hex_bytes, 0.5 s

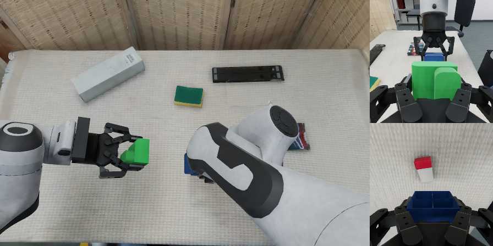R 37 736 186, -43 90 -2, 2 -1 -100, 60. L -129 641 189, 91 42 2, 2 0 -100, 59. Camera 857, -2 92 39, 100 2 0

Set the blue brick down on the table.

B6381C61E80BACC7DCC2E50481E6828152F77EBC52
